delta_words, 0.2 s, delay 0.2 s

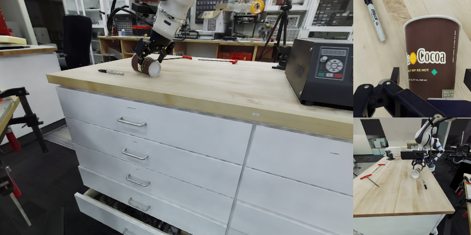R -105 113 700, -44 79 43, 73 3 69, 88. Camera 164, 1 45 89, 100 -2 0

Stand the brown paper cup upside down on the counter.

R left 1 up 5 away 15 tipaway 4 ccw 1 tipleft 2
